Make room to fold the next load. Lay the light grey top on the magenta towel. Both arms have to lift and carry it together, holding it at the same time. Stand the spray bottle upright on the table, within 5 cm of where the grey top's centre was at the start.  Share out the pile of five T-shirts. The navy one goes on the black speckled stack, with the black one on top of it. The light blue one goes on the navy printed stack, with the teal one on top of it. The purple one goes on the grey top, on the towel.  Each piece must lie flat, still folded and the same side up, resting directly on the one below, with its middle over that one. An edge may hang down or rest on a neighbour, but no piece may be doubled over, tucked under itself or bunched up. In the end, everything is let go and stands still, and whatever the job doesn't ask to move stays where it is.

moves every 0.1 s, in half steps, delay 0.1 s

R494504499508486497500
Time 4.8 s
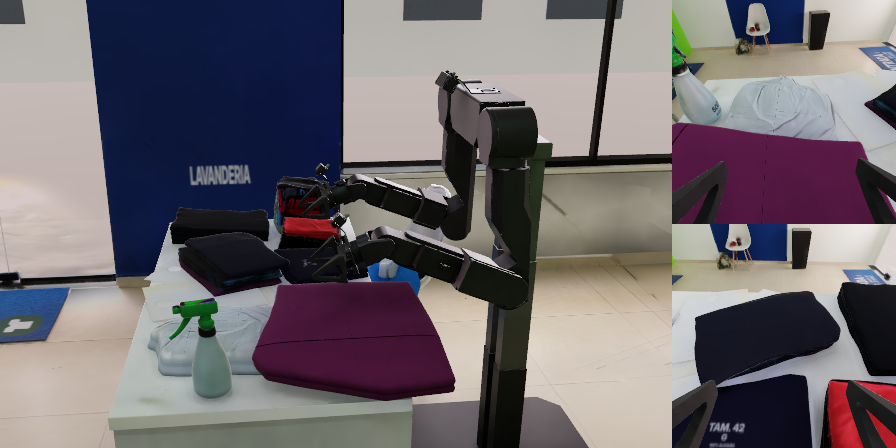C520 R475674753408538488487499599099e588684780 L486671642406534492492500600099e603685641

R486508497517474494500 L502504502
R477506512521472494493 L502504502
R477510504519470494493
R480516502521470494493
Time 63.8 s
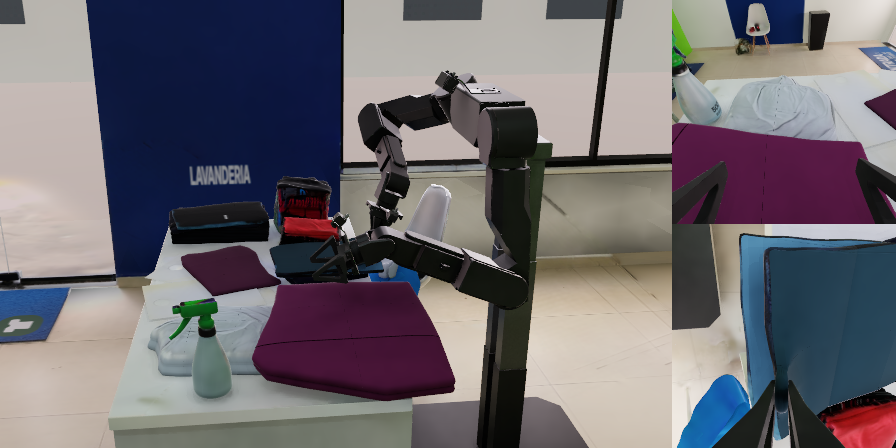C520 R526693746464592488408462487009e527619822 L486671642406534492492500600099e603685641

R508534501
R508530501
R508528499502500496492
R506526499
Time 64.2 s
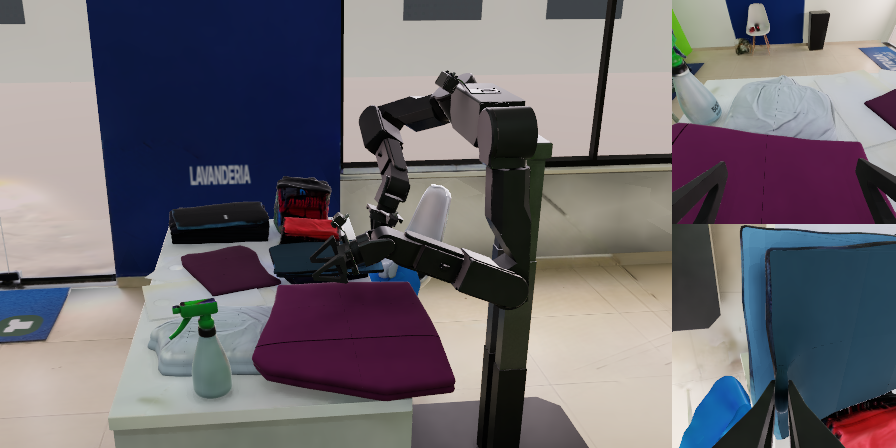C520 R527696746464593488408463488008e528620822 L486671642406534492492500600099e603685641

R508528499502500496492
R510528499
R508524497e506520497
R506518497500498496522e506516499
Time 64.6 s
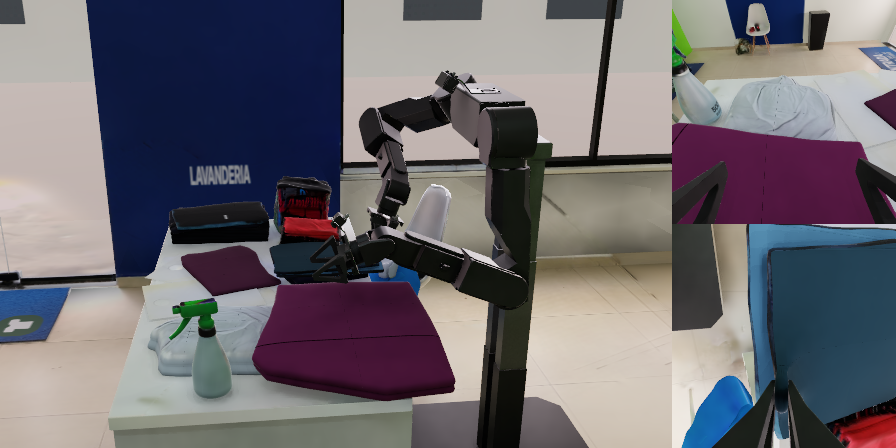C520 R528699747465593489408464488008e528622822 L486671642406534492492500600099e603685641

R502514496500500498522
R494510499500502500517
R498512500
R498510502
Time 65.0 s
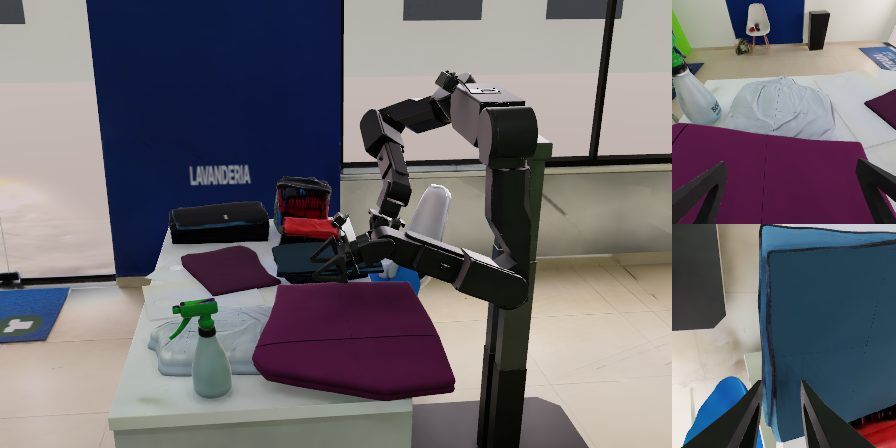C520 R529700746466593488407465487029e529623822 L486671642406534492492500600099e603685641

R500508500
R500504498
hold
R502502496
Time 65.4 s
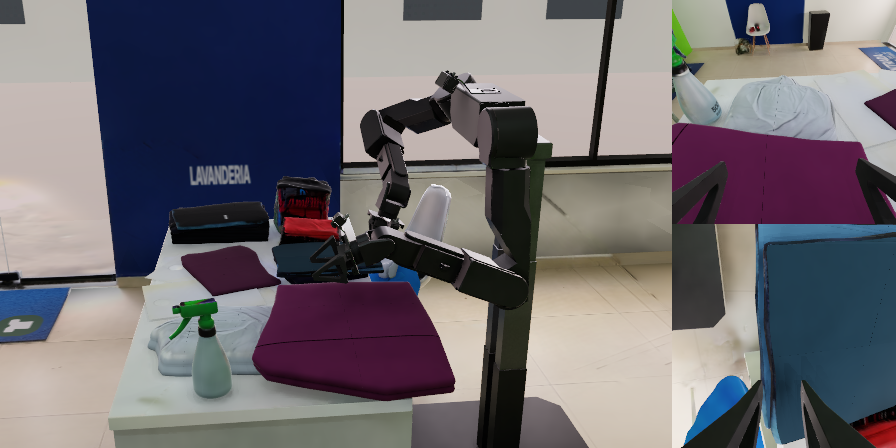C520 R528701747466593489407465487029e529623822 L486671642406534492492500600099e603685641

hold
hold
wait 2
R491472493500500500506 L487502487501500492494
R482446484500500500506 L475506473501502486494
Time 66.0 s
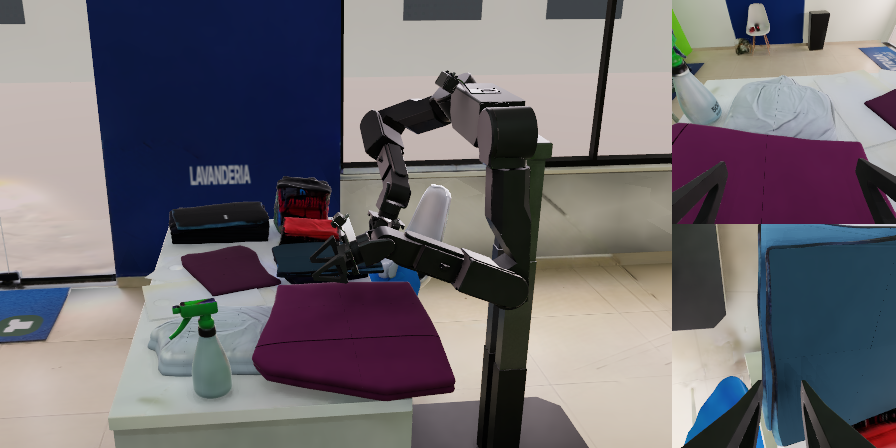C520 R529701747468594490407466487030e529623821 L486672642407536493492500600098e602685641

R469422471 L464498462499500488500
R466434456484510500500 L459500445498498482493
R467458452477522494500 L456508445501500476493
R457476451479528494500 L450506438498500478490
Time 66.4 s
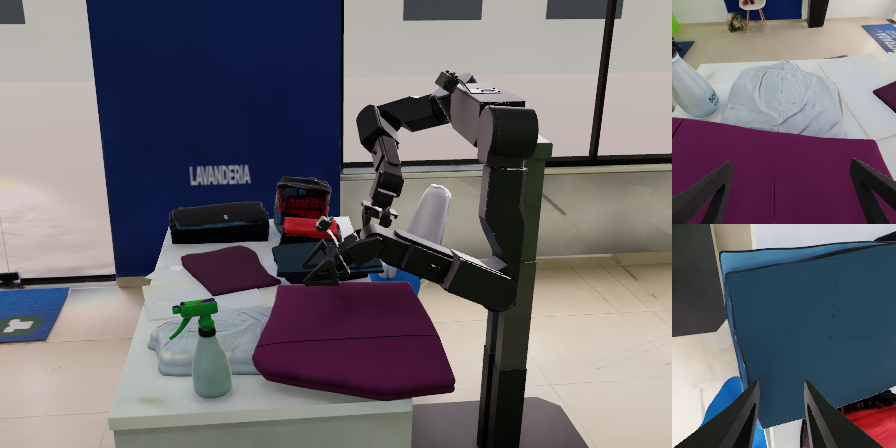C520 R523692742469594488405469496034e526619820 L481673636413549495493499600088e594683635

R445484446480528496500 L450506436498500478493
R459494466488516499500 L470508459500500484500
R461498472488518497500e497518488 L470506459499500486493
R455498465483526490500 L464510456500500478493
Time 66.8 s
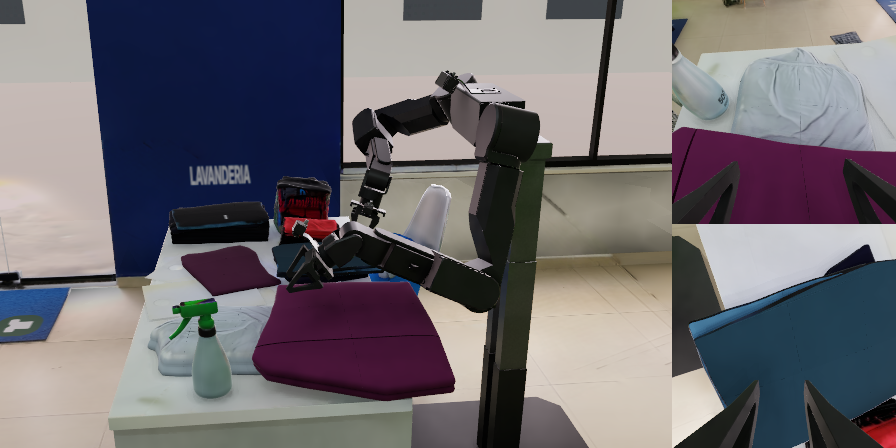C520 R515689733471594481405474516034e523621816 L473674628420560496495500600078e582679628

R461496468488518497500 L468504456500498484500
R459494468490518497500 L464496460499500488493
R454496461483526492500 L466512456500502478493
R459496470488518497500 L472512459500500484500
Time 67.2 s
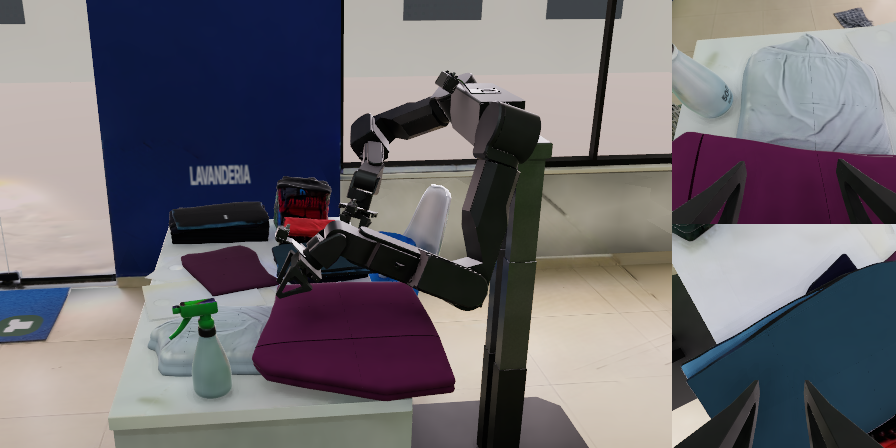C520 R508688726473593475408482534034e522625813 L467676621429570497496500600068e574675623

R463498472488518495505 L466500458499500486494
R456498461483528492505 L466512462502502478494
R461496468488518497500 L472510465500498484500
R465496466488516495500 L472506463500500484493
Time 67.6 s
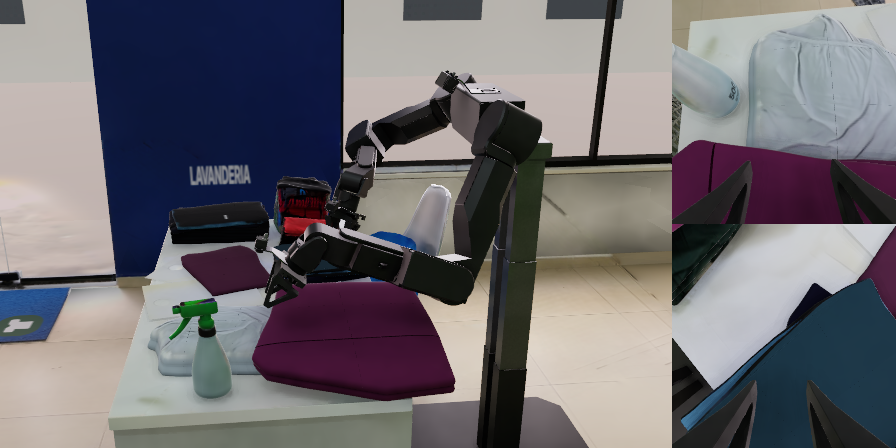C520 R499687719472591470414490549037e520629809 L461677614438578498496500600060e565669618

R455498465485528490500 L472518465501502476493
R463498468488518495500e501530476 L477516467500500482500
R465498466488516495500e501532474 L475510467499500488500e471460471
R453498465483528492500 L473526467499500486500e467456470
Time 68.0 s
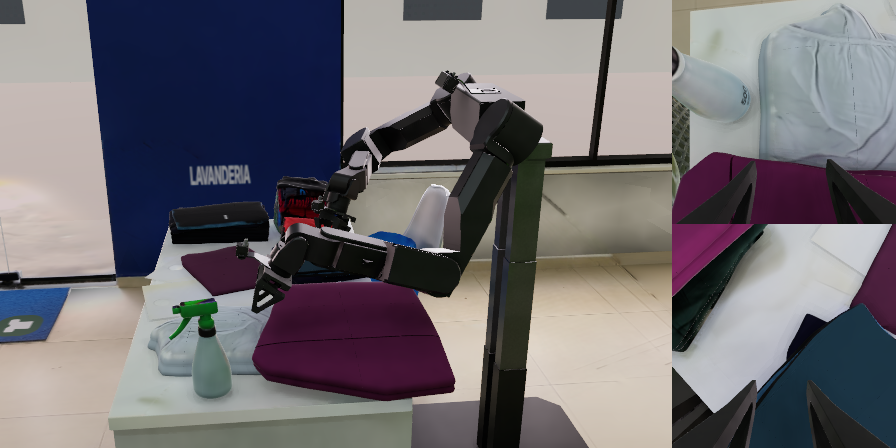C520 R492686712472589465421500561038e519633803 L456679609447585499497499600053e557662614

R463498470488520495500 L483526466497498488500
R465496466488518495500 L481522470501498492500
R454498463483526492500 L477534473501500494500
R463498468488518495500 L484528476501500492500
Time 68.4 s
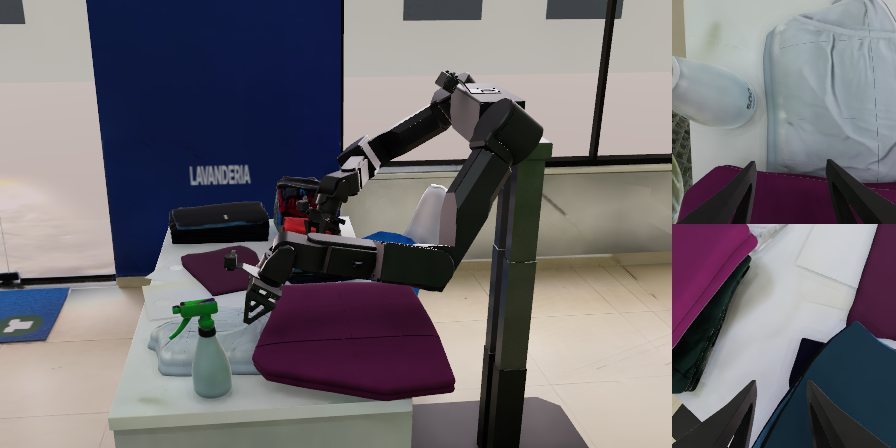C520 R485686705470587460432510573038e518638797 L452684604452587499498500600053e553657611

R465498468489518493505 L488532477499500492500
R453498465483528490505 L483540474499498494500
R463498470488520495500 L490532479499498492500
R467498468489518493500 L490534481499498492500
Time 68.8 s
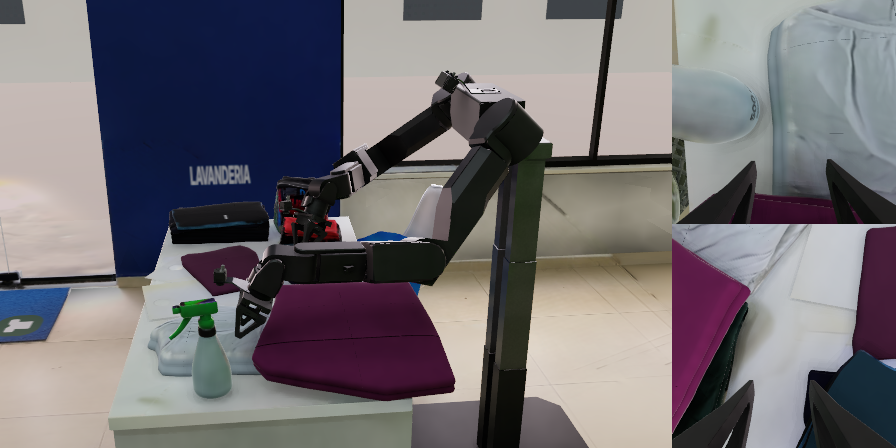C520 R476685697468584456445522581041e517643789 L448691601455589500498499600053e548652610

R453498465485526490500 L482542478499500494500
R463498470488520495500 L490532485501500492500
R467500466486518495500e505524456 L501516492501498492500
R456502463483526490500 L502506498
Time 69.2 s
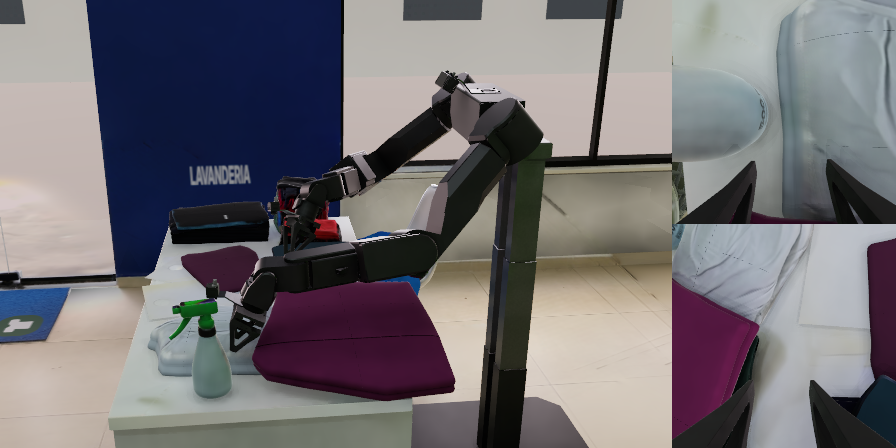C520 R469683690465581452458532585042e517646781 L446696597457591500497499600053e544648610

R467504472489520491500
R469504469489518493500
R455508469483528492500
R450520457483528488500 L498496500
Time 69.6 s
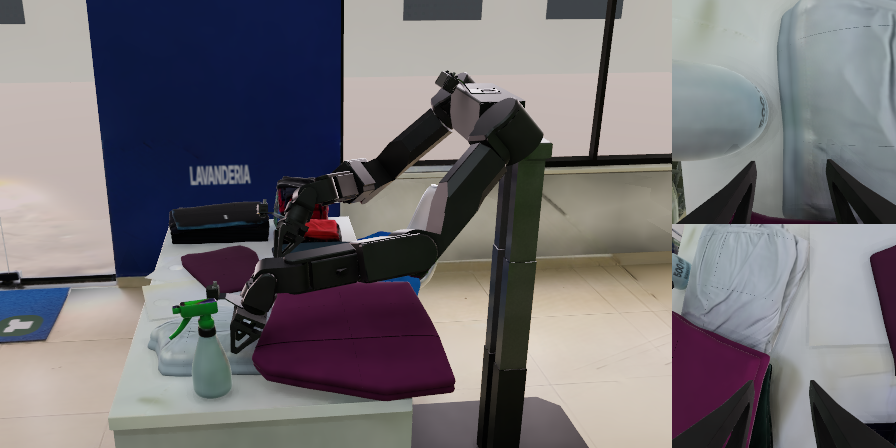C520 R461683684461577450474543586042e517650772 L446697597458591500497499600053e544648610

R457530449487520489500 L498496500
R467526470495512493500
R464534480496512496500
R460538478496510498500
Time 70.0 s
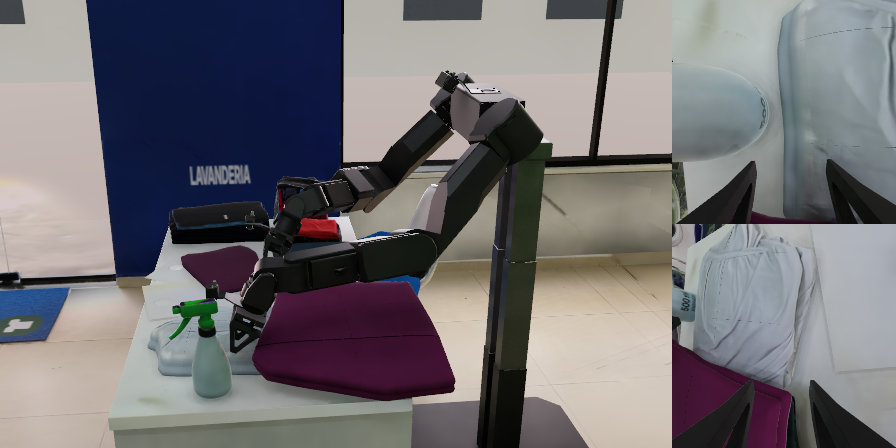C520 R454688674459574448487552584042e518653759 L446696597458591499497499600053e543647610

R467540472497510494500
R478518484498506496500
R477512492500506498500
R473510491498506500500
